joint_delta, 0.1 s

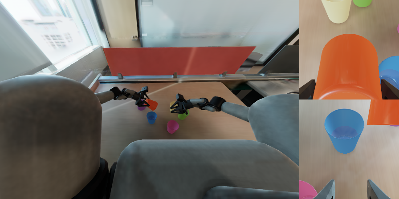R joints -13 72 -34 -123 25 3 -49, 417 -96 155, 5 82 -58, 100 -5 3, 31. L joints -39 50 -55 -92 28 -1 -54, 495 71 149, 0 -80 -60, -100 0 1, 61. Torso joints 640. Base. Camera 64 60 628, 69 0 -72, 0 -100 0

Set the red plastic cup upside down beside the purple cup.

R472517488478462563501501 L457470479500457583505495 B500500500
